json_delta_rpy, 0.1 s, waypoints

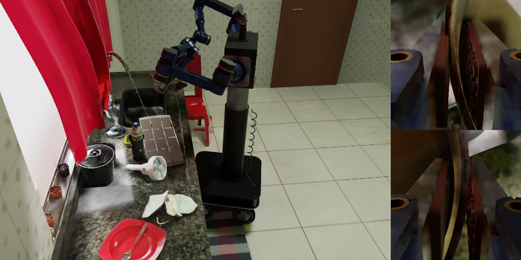R 412 -104 359, 50 -6 -86, -12 -99 0, 8. L 434 87 359, 64 -7 -76, -10 -99 1, 7. Base. Camera -105 1986 1360, 14 -81 -56, -99 -17 0

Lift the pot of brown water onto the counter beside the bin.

{"right": {"position": {"x": -24.6, "y": 5.2, "z": 11.3}, "rotation": {"roll": 0.1, "pitch": -0.8, "yaw": -1.3}, "grip": 0.00}, "left": {"position": {"x": -24.8, "y": 5.2, "z": 11.1}, "rotation": {"roll": -0.2, "pitch": -0.5, "yaw": -1.6}, "grip": 0.00}, "base": {"forward": -0.6, "left": 0.2, "turn_left": 0.0}}
